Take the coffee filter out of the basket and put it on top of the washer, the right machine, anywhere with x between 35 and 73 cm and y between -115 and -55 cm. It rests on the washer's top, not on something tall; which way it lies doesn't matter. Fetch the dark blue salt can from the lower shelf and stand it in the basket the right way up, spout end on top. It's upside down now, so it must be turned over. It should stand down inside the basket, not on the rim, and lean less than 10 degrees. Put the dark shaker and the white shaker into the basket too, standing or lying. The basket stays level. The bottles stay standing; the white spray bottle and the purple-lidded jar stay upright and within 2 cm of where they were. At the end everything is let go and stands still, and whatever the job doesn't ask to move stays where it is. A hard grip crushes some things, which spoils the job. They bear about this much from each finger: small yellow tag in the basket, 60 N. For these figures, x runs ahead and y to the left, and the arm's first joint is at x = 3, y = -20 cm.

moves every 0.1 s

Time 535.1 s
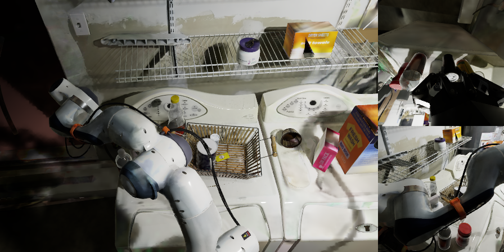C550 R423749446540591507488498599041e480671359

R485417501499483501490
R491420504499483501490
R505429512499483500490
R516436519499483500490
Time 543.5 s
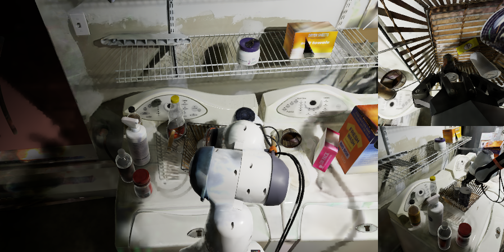C550 R559762447509592538403500522041e529640331

R500498493
R499497494
R499497495
R498497495
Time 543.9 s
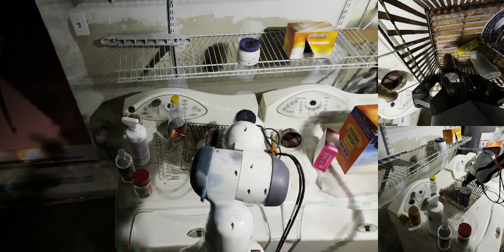C550 R559762446508592539403499523041e529640330

R498497496
R498497498
R499497500
R499497501
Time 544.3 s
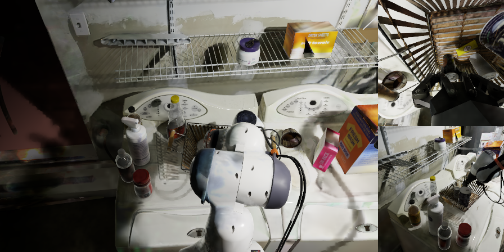C550 R559762445508592539403499523041e529639329

hold
hold
hold
hold
hold
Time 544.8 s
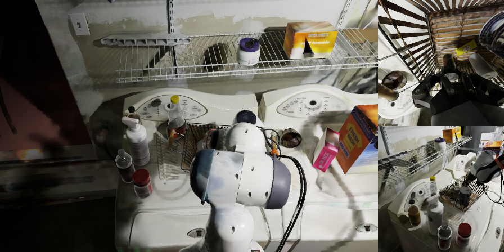C550 R558761445508592539403499522041e529639328

hold
hold
R501500502500500500523
R501500502500500500523
R501500502500500500523
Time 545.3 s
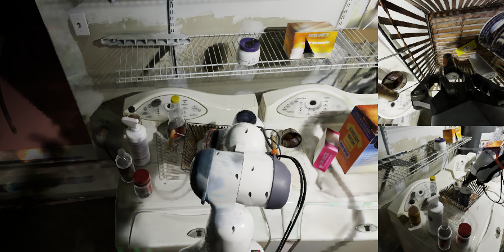C550 R558762445508592539403499522056e529639328

R501500502500500500515
hold
hold
hold
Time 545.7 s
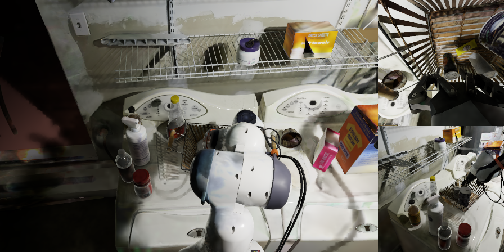C550 R558761445508592539403499522064e529639328

hold
hold
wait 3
R501497500
R501493500
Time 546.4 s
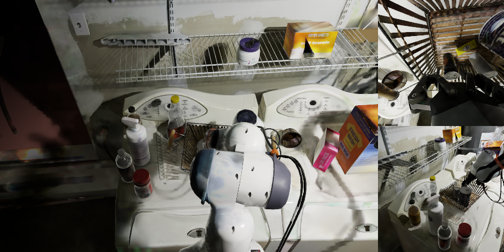C550 R558761445507592539403498522064e529639328

R501481500
R500470500
R500454498
R501441496
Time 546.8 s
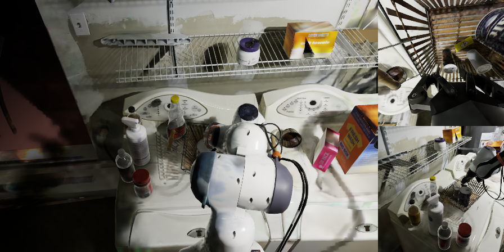C550 R558754447506592539402498521064e530638324

R502432494501501499524
R504428493501502498524
R505435493501502498522
R505443493500503497508
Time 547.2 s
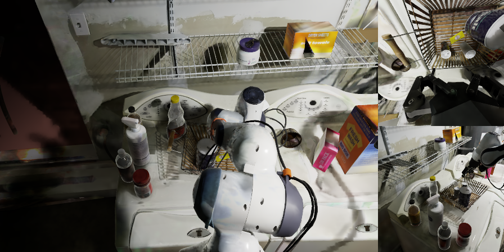C550 R557736447504592539402496520088e531637313

R505460494500503497500
R506474496500504497500
R507488497500504496500
R508496498499504496500
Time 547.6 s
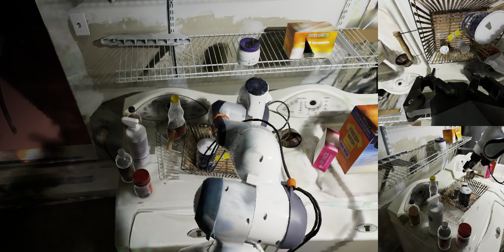C550 R557725446503592540402495519088e531636308

R507499497499504496500
R507499498499504496500
R508499498500504496500
R508499498500504496500
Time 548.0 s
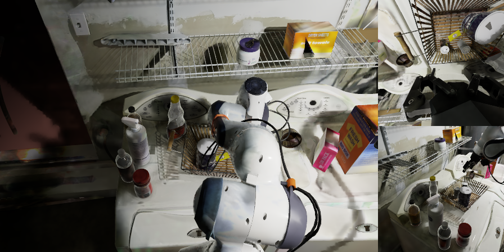C550 R557725446505592540402497520088e531636308

R507499498500503497500
R504499499
R502499499
hold
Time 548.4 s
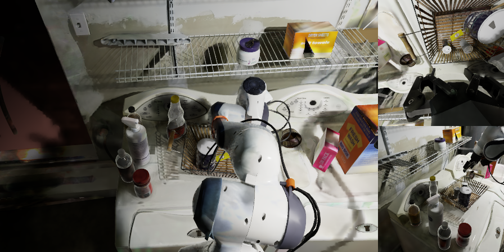C550 R559725446508592539403499522088e530636308

hold
hold
hold
hold
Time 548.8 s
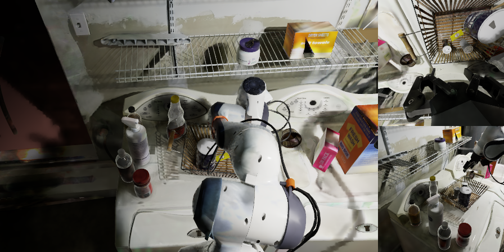C550 R559725446508592539403499522088e530636308

hold
hold
hold
hold
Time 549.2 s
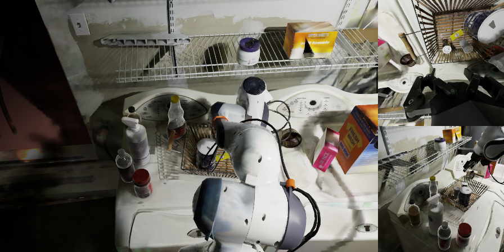C550 R559725446508592539403499522088e530636307

hold
hold
hold
hold
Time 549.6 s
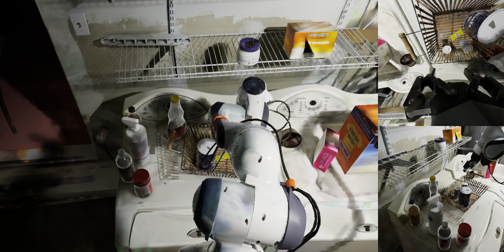C550 R559725446508592539403499522088e530636307

done
